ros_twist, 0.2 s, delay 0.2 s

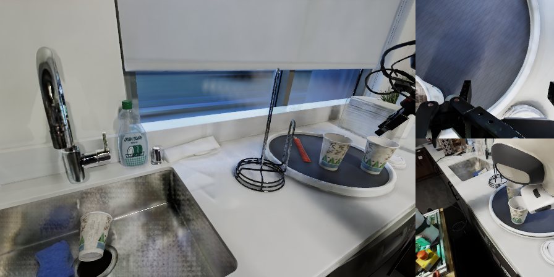R 563 -347 126, 44 20 -87, 42 -91 1, 85. Camera 146 547 392, 84 -36 -41, -37 -93 5

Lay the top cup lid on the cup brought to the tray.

twist: {linear: {x: -0.051, y: -0.073, z: -0.077}, angular: {x: -0.21, y: 0.45, z: 0.12}}
gripper: {position: 0.085}
